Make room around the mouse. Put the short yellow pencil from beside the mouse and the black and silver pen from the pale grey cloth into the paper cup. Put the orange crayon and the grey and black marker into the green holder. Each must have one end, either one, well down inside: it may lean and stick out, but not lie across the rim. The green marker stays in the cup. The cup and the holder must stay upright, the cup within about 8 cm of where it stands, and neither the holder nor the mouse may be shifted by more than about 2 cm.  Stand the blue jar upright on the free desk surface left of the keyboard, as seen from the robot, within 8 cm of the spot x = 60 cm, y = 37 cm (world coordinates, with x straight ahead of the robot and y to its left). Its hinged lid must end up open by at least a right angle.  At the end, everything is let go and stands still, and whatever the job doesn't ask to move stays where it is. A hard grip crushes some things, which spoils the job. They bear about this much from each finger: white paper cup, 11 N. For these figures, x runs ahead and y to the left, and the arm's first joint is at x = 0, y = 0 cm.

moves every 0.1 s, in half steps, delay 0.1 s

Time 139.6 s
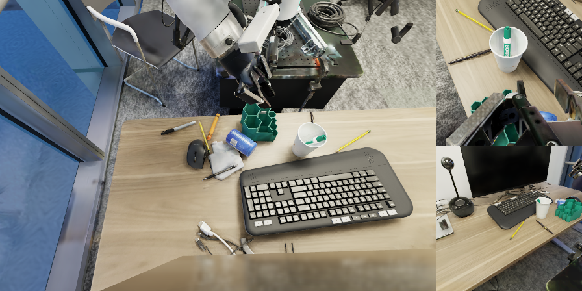C564 R532607334564570467459496409040e548494436

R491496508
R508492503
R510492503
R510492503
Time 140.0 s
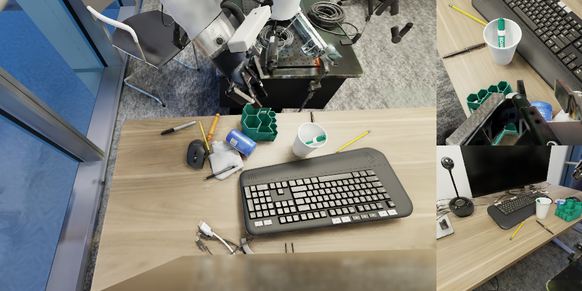C564 R528608335563570466457495410040e546495436

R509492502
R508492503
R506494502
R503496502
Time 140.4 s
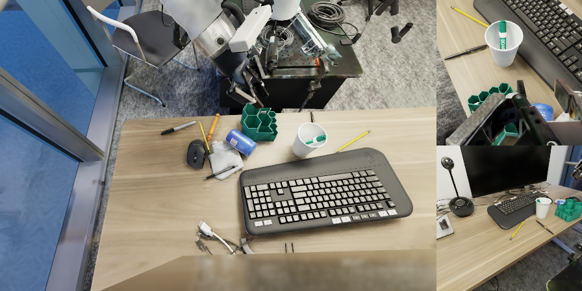C564 R529608335564569466458495410040e546495436

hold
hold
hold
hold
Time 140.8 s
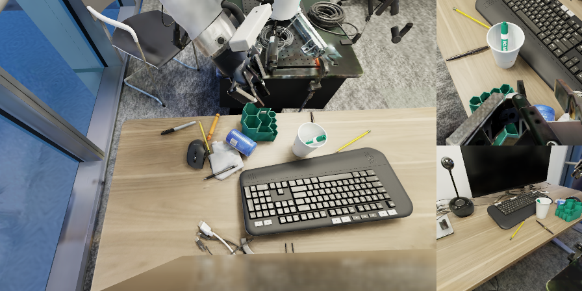C564 R529607335564569467458496409040e547495436

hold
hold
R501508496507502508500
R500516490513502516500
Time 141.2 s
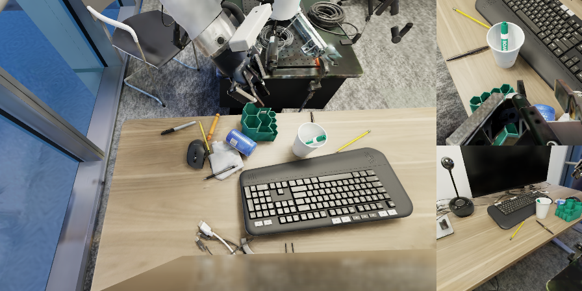C564 R529607335564569467458496410040e547495436

R501532483525504533510
R499546476535504546510
R499556469541504555514
R497562465542504559506
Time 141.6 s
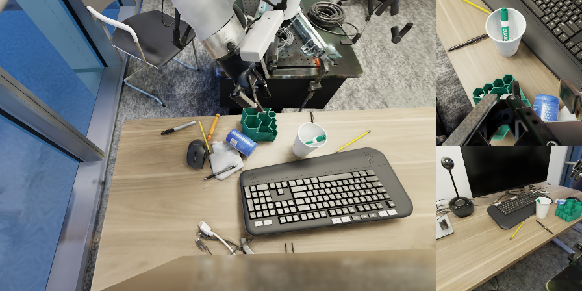C564 R530610334554581476456503410050e551495434

R491570463541506561510
R487576462541506561505
R483582461541506561507
R480586458543504562500
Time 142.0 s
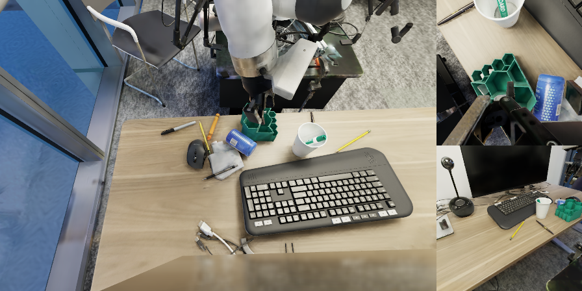C564 R532619330529596496452511413061e561500428

R480592458543504562505
R483596461544504560500
R483598461544502558500
R481598462543502555500
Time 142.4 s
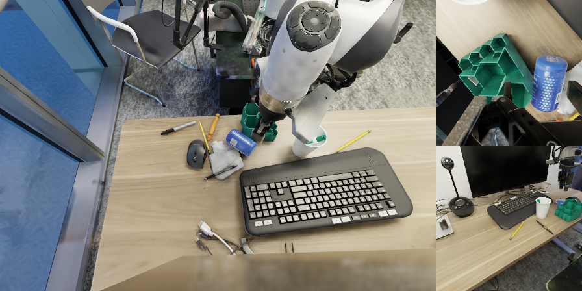C564 R533630327500598518445515418066e570514417

R480584464535500546500
R478570467527500537500
R478548473515498522500
R478526480508496512500
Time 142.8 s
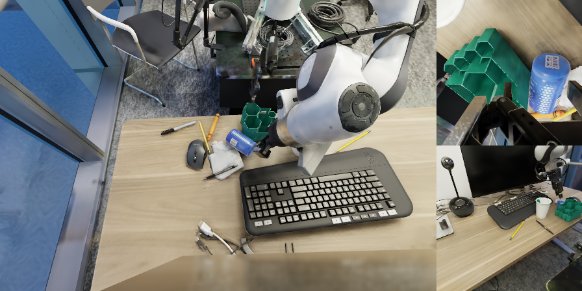C564 R533641324479591535440516422066e574535409

R480512487503496505500
R481502492
R485500496
R487504500
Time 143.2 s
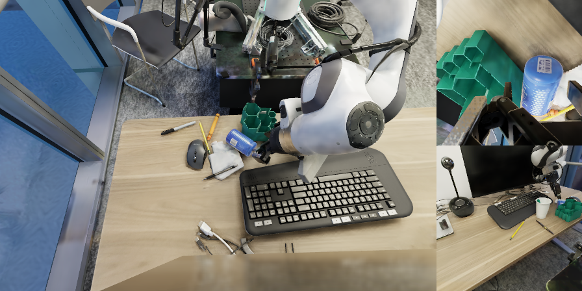C564 R531643321475590536440515421066e574542407

R492508501
R497510500
R502508501
R504504501
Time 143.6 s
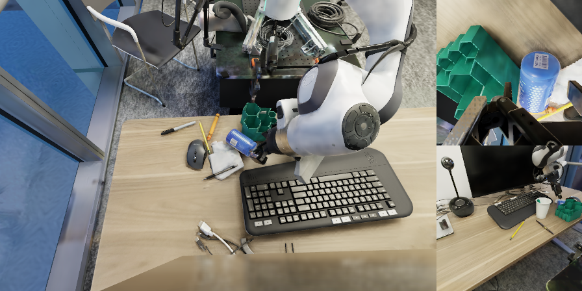C564 R530643321475590537440515422066e572543407

R504500501
R503498500
hold
hold
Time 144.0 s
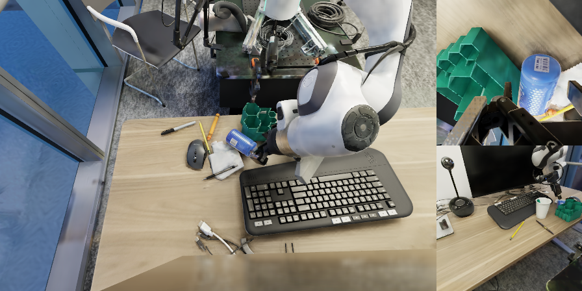C564 R530644321475590537441516421066e572543407

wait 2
R498514506
R494532511500502500500
R490548513
R486560514
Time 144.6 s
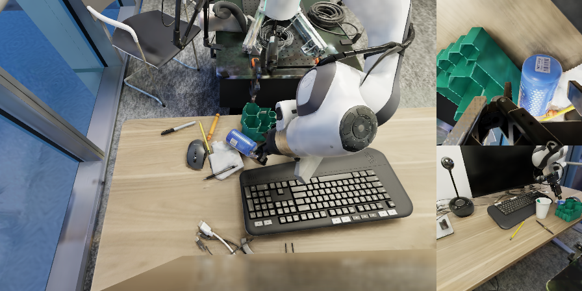C564 R530645322475589537441517421066e572544407

R483562512497502500500
R483560509
R485552506
R488546506
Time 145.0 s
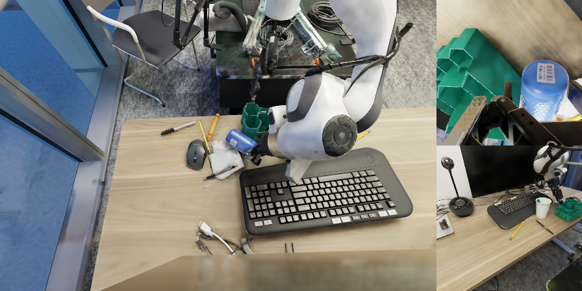C564 R527653325475589539440518422066e571547406

R493534502
R498522499
R501514496496502499474
R501510496496502499474
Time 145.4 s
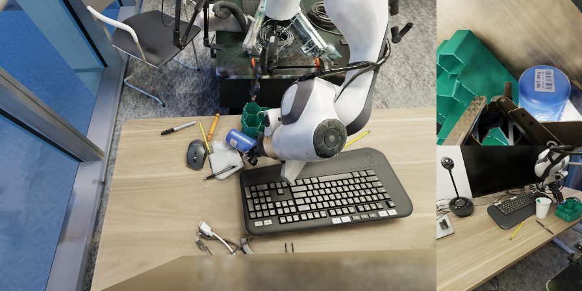C564 R526656326475589539440518422065e570548406

R501510496496502499477
R501510496496502499483
R501510496496502499483
R501510496496502499483
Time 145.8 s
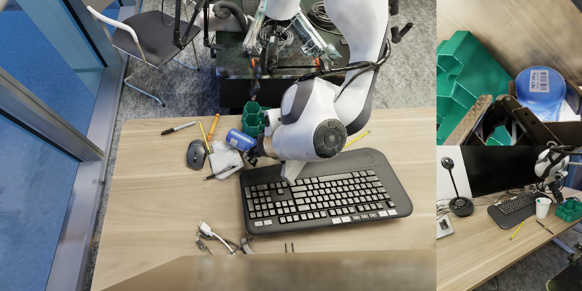C564 R526656326475589539440517422057e570548406

R501510496
R501510496
R501510498
R501510498
R501510498
R500506497493504502514
R497502498492508504510
R497506500493508505510
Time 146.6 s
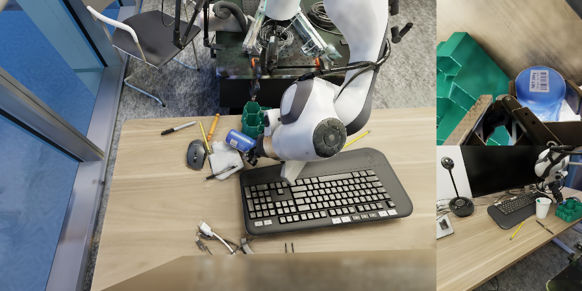C564 R526657325475590537440516422061e570548406

R499506507496506505500
R502506507
R505506507
R505502507
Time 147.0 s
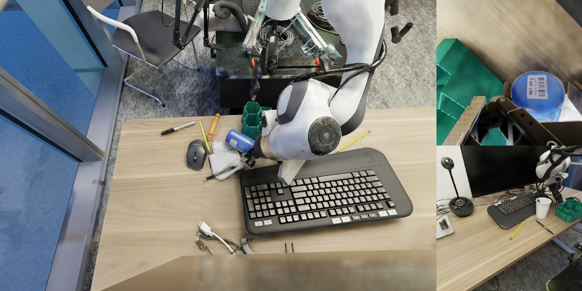C564 R525659324475590535438513422067e570548406

R505498504
R505496504
R505496504
R503496500500502503491
R501496498500502503491
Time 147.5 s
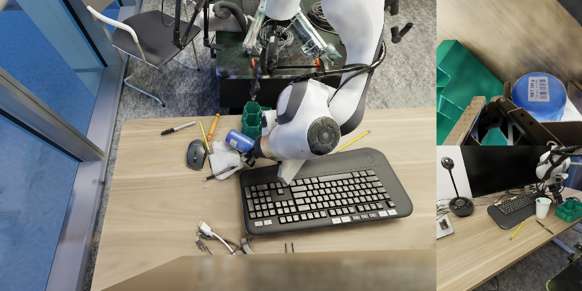C564 R525660325475590535438513423066e571548406

R501496498502502501475
R498496499502502501482
R498496499502502501483
R498496499502502501483
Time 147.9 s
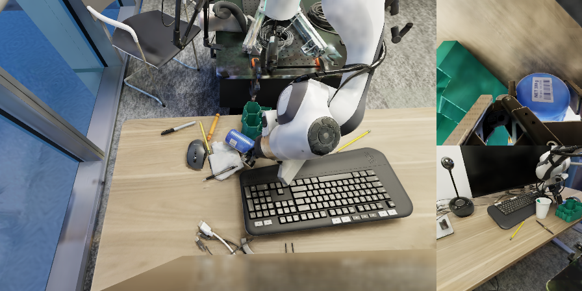C564 R525660325475590535438513423057e571548406

R498496499
R498496499
R498496499
hold
R499496502
R499496502
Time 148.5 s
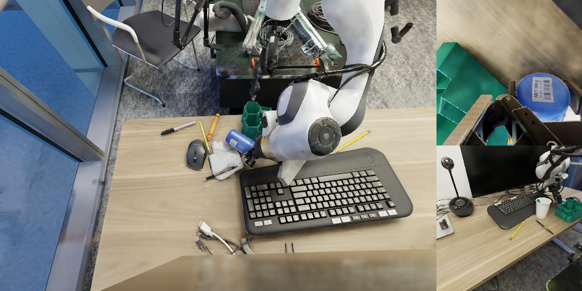C564 R525660324476590535437513423057e571549406

hold
hold
hold
hold
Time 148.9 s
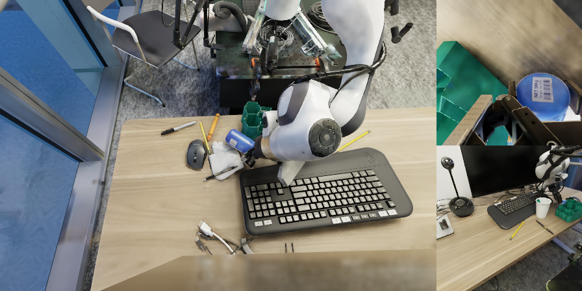C564 R525659324475590536437513423057e570549406

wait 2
R500478500
R500456500500498497490
R501426498501496493490
R506398502500492490490
R515382507499488482490
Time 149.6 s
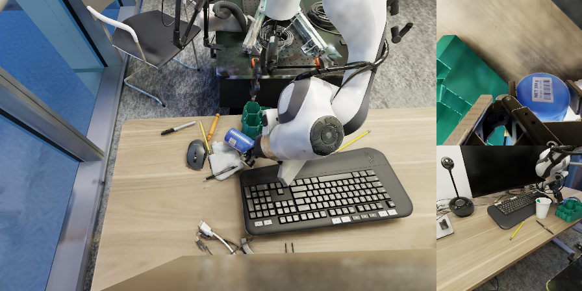C564 R524655323475590535437513423057e570547407

R523376513500486477490
R543370526502480466490
R561370536501476457490
R586376543499470446490
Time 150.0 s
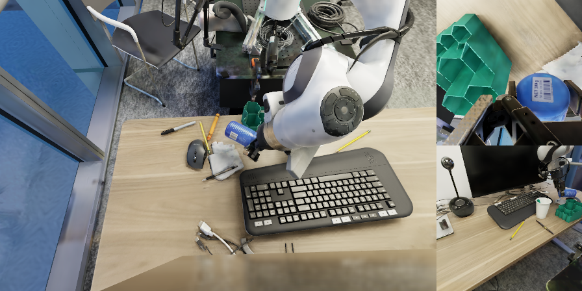C564 R525637321481593533444517419057e570536408

R604380549497468439490
R621392553498466435490
R633402554497464433490
R647418556495464435490
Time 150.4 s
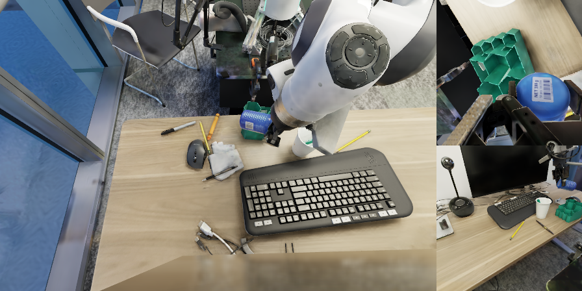C564 R538620324502595531462530412057e569521413

R657430556495464435490
R669442557494464437490
R676450558494464437490
R679460558494464439490
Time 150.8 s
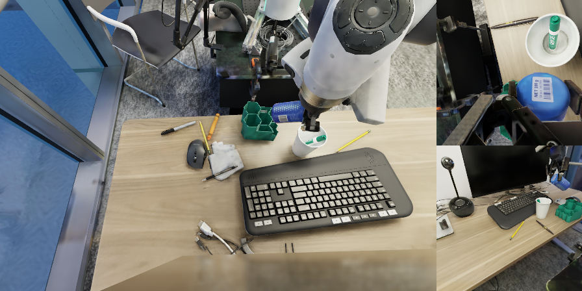C564 R561610329527591532488536407057e568512418

R679466558493464441490
R677478554495466442490
R675488552494468444490
R672504550494470447490
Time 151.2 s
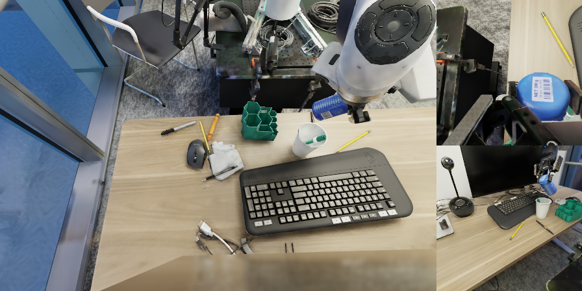C564 R589607334547580537515533407057e569509420

R668516546494470449490
R664534541495472452490
R663548535496474453490
R660564530496476456490
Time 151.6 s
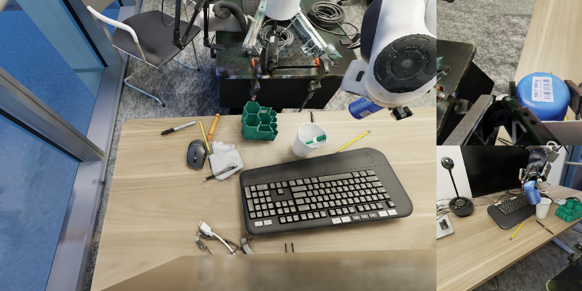C564 R616608340561566543537525410057e572511419

R656574522495476458490
R655578513493478461490
R655580508491478463490
R636582503492482468490
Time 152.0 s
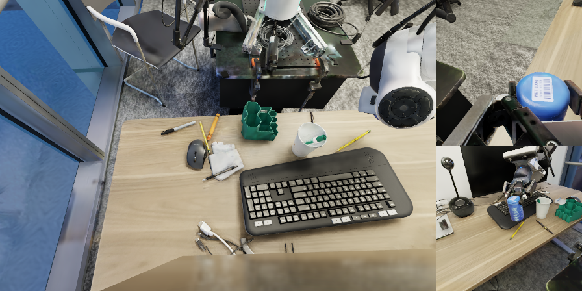C564 R640617346569552551552515416057e575522413

R616584498494484472490
R582584493495490478490
R559584490494492482490
R533574491496494486490
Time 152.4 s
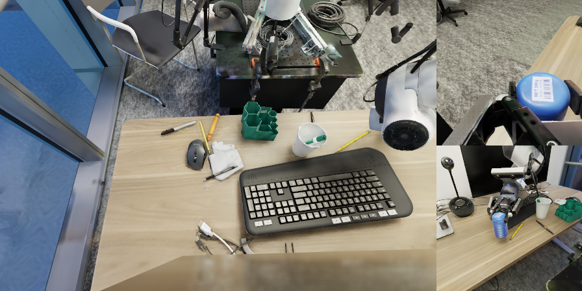C564 R656629348571543556560506420057e580538409

R520564491497496490490
R512540492497496495490
R511520493
R509506495
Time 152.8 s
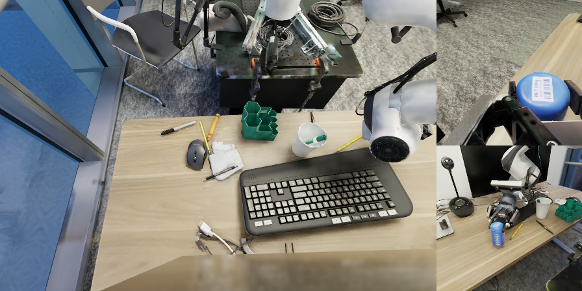C564 R658638347572540557561503421057e581549407

R510500497
R509500502
R508504503
R503506505
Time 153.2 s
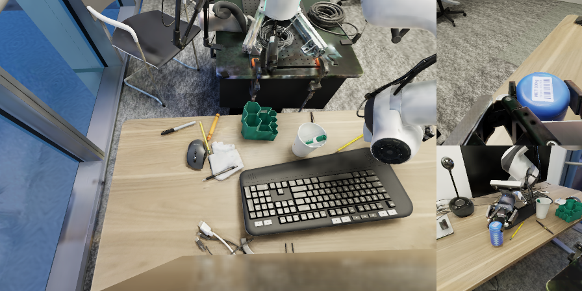C564 R659638346572540556561501421057e581551407

R499506504
R498506503
R497504500
hold
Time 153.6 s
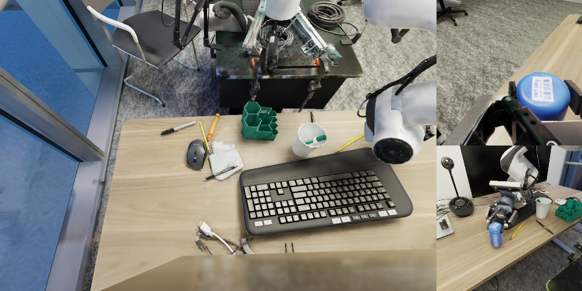C564 R660639347572540557562501422057e582551407

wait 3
R498506499
R498514499
R498520499
R500526497
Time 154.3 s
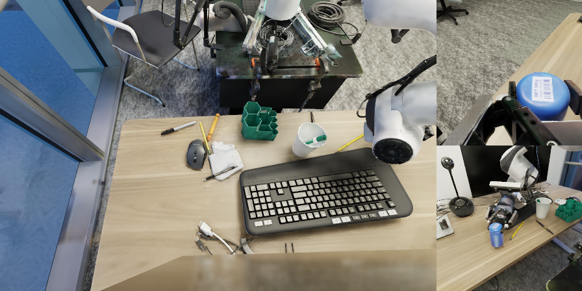C564 R659639347571541557562501422057e582552407

R500520497
R501514496
R501508496498502499519
R502504494498502499519
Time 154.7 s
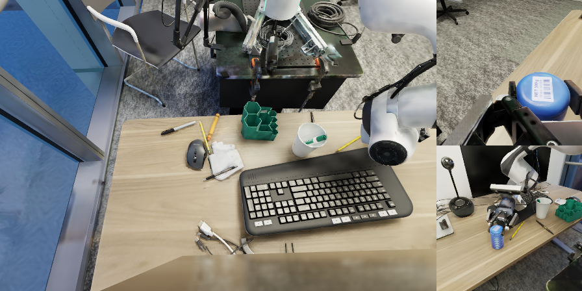C564 R659642347571540557562502422057e582554407

R502502494498502499519
R501502496498502499512
R499502494496504505500
R499502494493506509500
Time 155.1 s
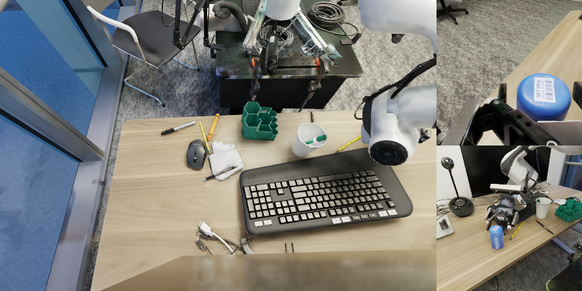C564 R659642347571541557562501422076e582554407

R498496499489510517500
R496488505486510524500
R494480511484512530500
R488474516479514537500
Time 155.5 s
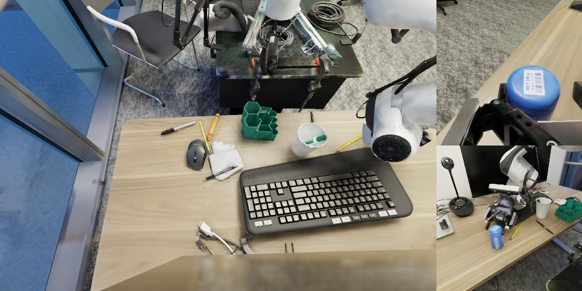C564 R660643343572548550558500418076e583549408

R481474521480514538500
R476476527484512536500
R472478529489512530500
R470484528493510525500
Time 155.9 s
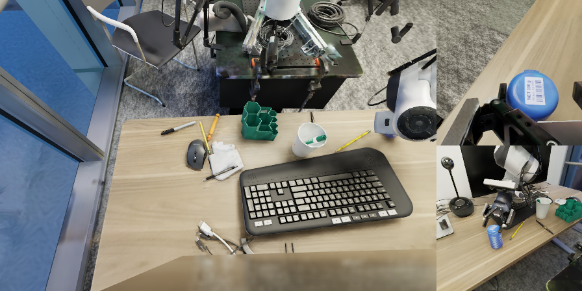C564 R662641342567562540553498415076e586534411

R472490526498508519500
R474492523499506514500
R477494520501506511500
R479496517503504510500
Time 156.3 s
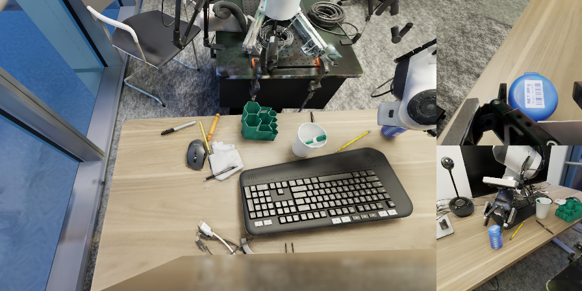C564 R661640343564567537551498414076e588527413

R483494515503504510500
R487494513502504507500
R493496512
R497498510
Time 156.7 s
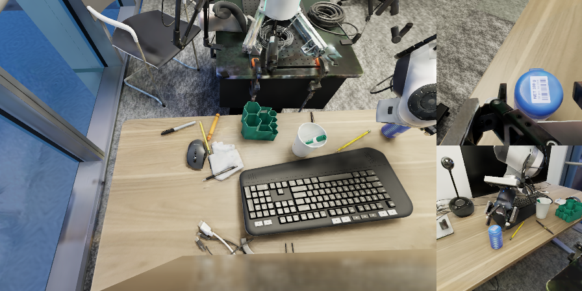C564 R658639344563569536550500413076e588525414

R501502506
hold
R502504497
R502502497
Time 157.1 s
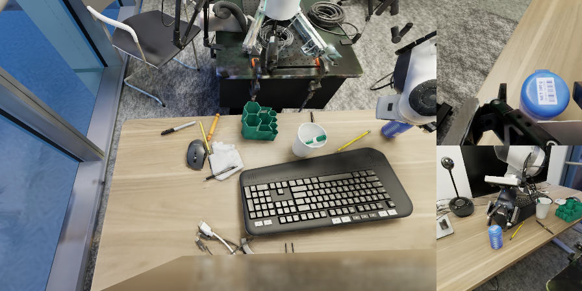C564 R658639346562570536549501413076e588523415

R504502495
R504502495
R504502495
R504502495
R504502495
R504502495
R504502495
R502502497
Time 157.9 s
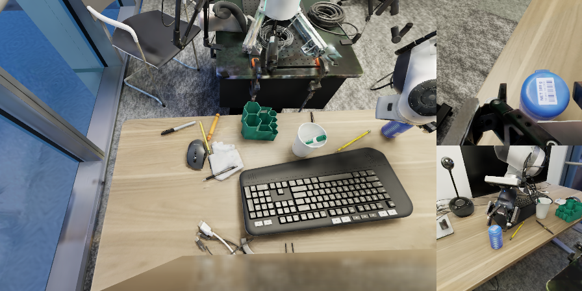C564 R658639346562570536549501413076e588523415

R501502496
R501502496
R502502497
hold
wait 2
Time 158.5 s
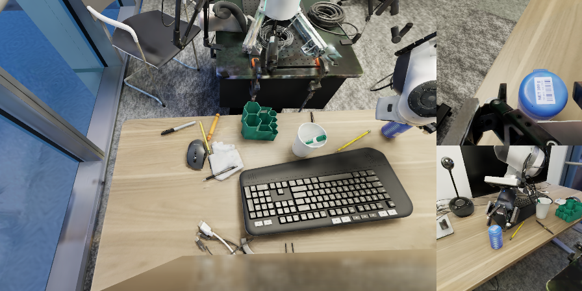C564 R658640345562569536549501413076e588524415

hold
hold
R506498499500498500490
R511500499500498500490
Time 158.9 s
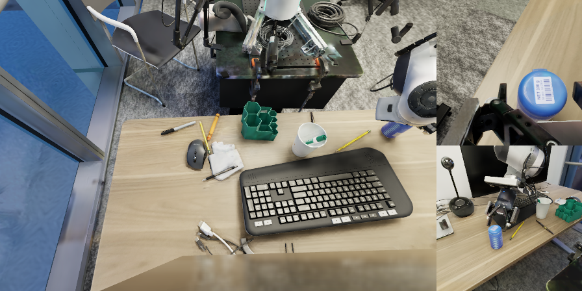C564 R658640345562569536549501413075e588524415

R511500499500498500476
R507502501500498500484
R503502502502498501486
R502502501502500501495
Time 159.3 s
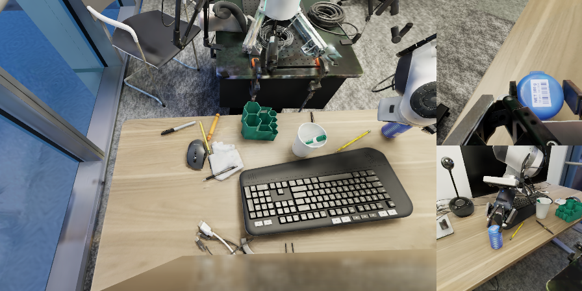C564 R659639344563569536549500413055e588524415

R500502503502500501495
R500502503502500501495
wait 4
R500500503498500506490
R500500503496500512490
R500498503490500523490
R496496502481500533490
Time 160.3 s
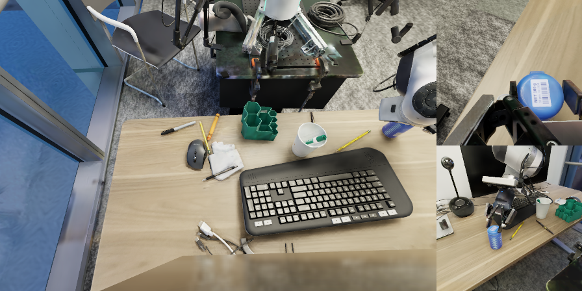C564 R660639345562570536549501413055e590524415

R493494502476500543490
R491492505473500547490
R485490509471500549490
R480490509470500548490
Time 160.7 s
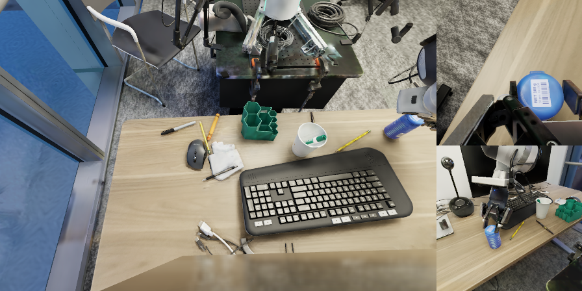C564 R663639344548583530550502413055e596520419

R477488510471502546490
R474488510472502544490
R473488509472502544490
R474490510472500544490
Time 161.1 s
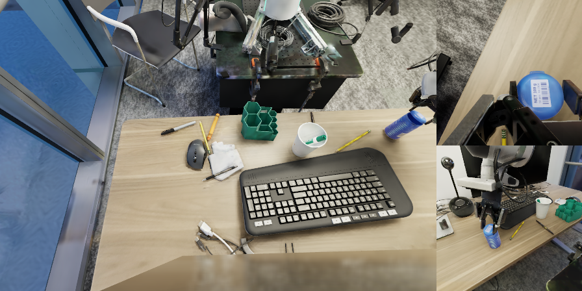C564 R664638344528594518550502413055e605515427

R476490511472500544490
R478490511474500543490
R480492512474500543490
R480492512475500541490
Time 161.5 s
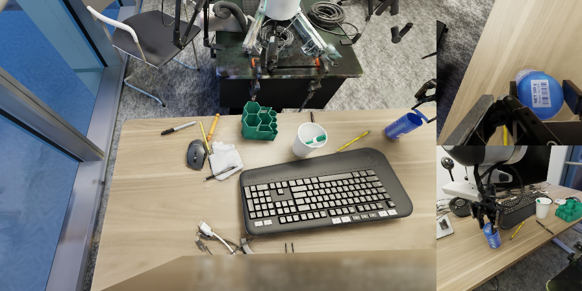C564 R664637345506600506550502413055e613513434

R483494509475500541490
R487494507475500541490
R489496504475500541490
R491496505475500541490
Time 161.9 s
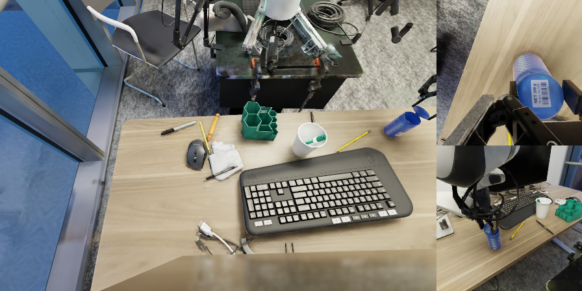C564 R664636346485599493549501413055e621514441

R490496503476500543490
R492498501478500544490
R494498498478500544490
R495498496477500545490
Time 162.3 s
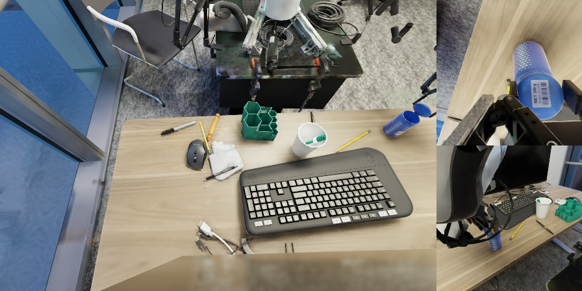C564 R665636348465592481549501413055e629519448

R497500495477500545490
R498500496477500545490
R499500494477500545490
R499500494477500545490
